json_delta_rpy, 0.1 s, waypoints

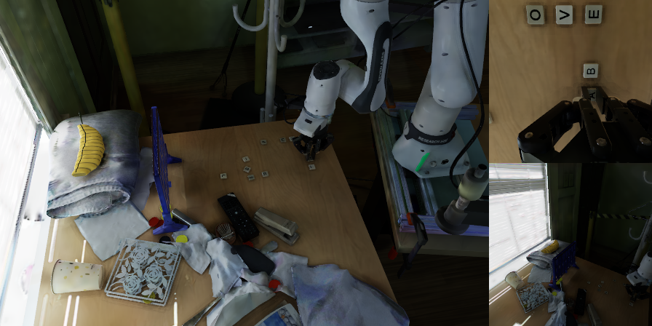R 319 -16 17, 0 -1 -100, -98 -22 0, 17. Camera 483 876 1020, 4 -65 -76, -100 -6 0

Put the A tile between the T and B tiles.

{"arm": {"position": {"x": 1.1, "y": 1.3, "z": 0.0}, "rotation": {"roll": 0.3, "pitch": 0.2, "yaw": -0.3}, "grip": 0.00}}
